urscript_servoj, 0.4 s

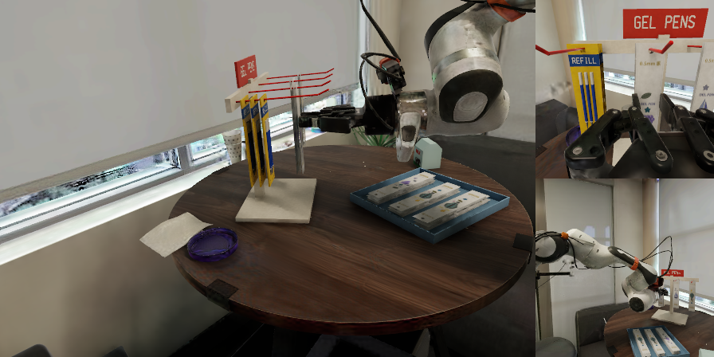R joints 7 10 -9 -117 131 132 39, 748 87 207, 84 54 -2, 54 -84 -1, 32. Camera 302 626 386, 67 -63 -39, -71 -70 -9
servoj([0.1179, 0.1729, -0.1490, -2.0424, 2.2852, 2.2974, 0.6802])
rq_move(162)

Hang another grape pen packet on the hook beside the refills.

servoj([0.1146, 0.1732, -0.1513, -2.0472, 2.2881, 2.2744, 0.6654])
rq_move(255)
